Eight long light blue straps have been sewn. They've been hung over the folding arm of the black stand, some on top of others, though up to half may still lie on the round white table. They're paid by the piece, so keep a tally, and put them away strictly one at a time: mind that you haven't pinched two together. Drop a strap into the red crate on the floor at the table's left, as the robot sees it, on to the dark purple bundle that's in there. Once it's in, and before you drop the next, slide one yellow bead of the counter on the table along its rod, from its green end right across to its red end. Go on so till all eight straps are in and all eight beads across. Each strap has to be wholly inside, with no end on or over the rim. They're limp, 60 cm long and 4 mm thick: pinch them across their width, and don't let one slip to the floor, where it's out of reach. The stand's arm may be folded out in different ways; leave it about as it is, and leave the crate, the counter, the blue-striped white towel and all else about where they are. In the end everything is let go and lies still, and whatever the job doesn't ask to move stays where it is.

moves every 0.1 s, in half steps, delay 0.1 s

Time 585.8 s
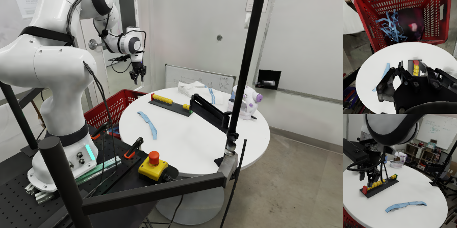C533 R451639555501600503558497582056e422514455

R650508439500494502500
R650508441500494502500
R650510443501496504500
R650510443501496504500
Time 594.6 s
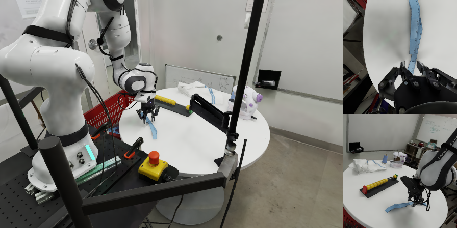C533 R469671488499600497588502547044e434508450

R510524535506508499500
R510520533506506499500
R510520533506506499500
R510518533506506499500
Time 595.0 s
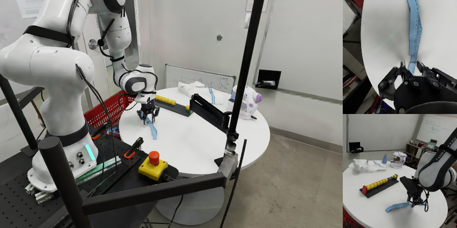C533 R469673488499600497589502546044e434510451

R508516533506506499500
R508516531506506499500
R508516531506506499500
R509514527506504499500
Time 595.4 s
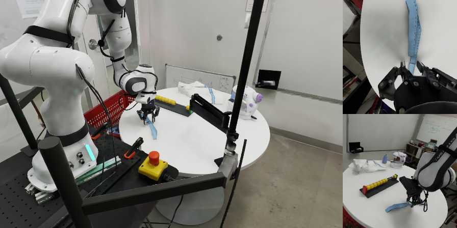C533 R469673489499600498589502545044e435510451

R507512517
R505508507
hold
hold
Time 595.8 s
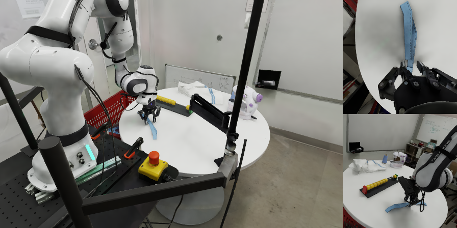C533 R470675492500600500590500544044e437513452

hold
hold
R498498498500498500460
R498496498500500500460
R497492496500500498460
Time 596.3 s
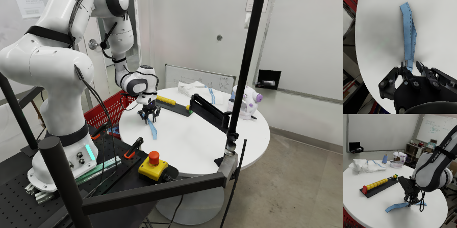C533 R470675493500600501590500544036e437513452

R497488492500500498469
R499490492498500498478
R498490490498500498481e496500501
R498490490498500498481e496500501
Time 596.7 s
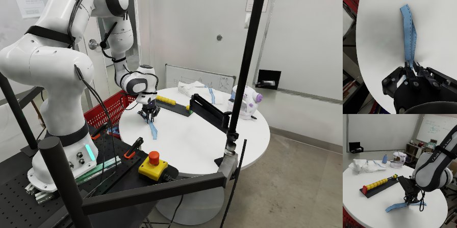C533 R470675493500600501590500543019e437512452

R498490490498498498481e496500501
R498490490e496500501
R498490490e496500501
R498490490e496500501
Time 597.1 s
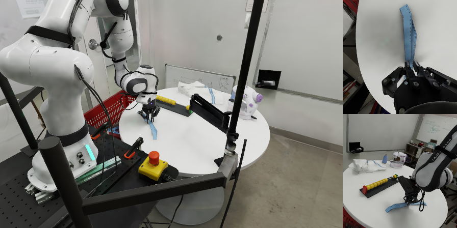C533 R470675493500600501590500543019e437512452

R499490492e496500501
R499490492e496500501
R499490494e498502500
R500492498e500502502
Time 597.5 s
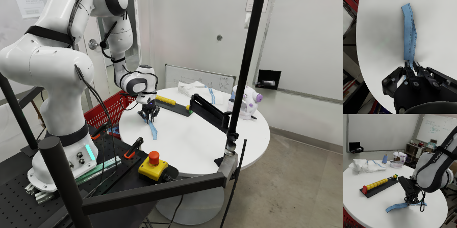C533 R470674492500600500590500544019e436512452

R500494500e502506502
Re503508504
Re503510506
Re503512506
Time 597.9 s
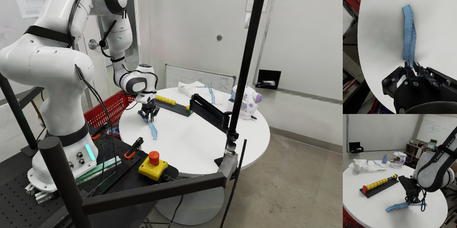C533 R470673492501600500590499544019e436511451

Re503512506
Re503512506
R498494500
R498486500
R498464500
R498446500
R494412501
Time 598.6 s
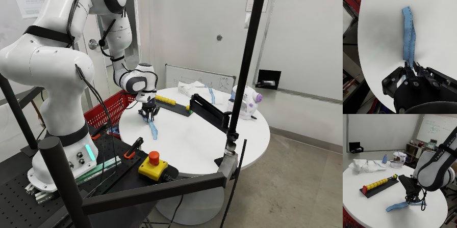C533 R470671492502600500590499544019e434509450

R490386502
R484352503
R480328503
R476314502501496504490
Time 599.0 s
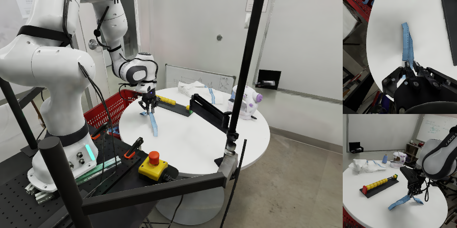C533 R471656494502600500590498544019e429499444

R472308503501494506490
R472310501501492506490
R474312501501490506490
R473314507501488504490
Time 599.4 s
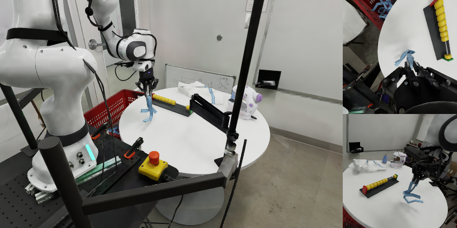C533 R470632496502600500588498547019e423484430

R470314513501486504490
R461320531501484504490
R454324549502484502490
R441340578502482500490
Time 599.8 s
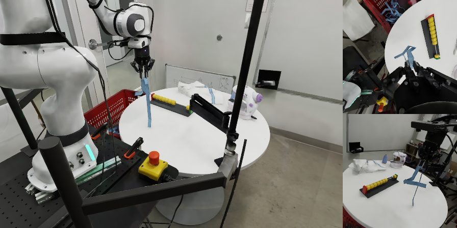C533 R464602498500600500584500554019e424472409

R430356598502482500490
R416388621500480498490
R408416634499480496490
R398450648497480496490
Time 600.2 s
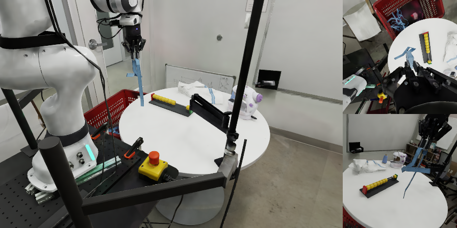C533 R452581510498600502578500562019e423470403

R394478659497480496490
R392498668495480497490
R390510672496480499490
R389516674496480499490
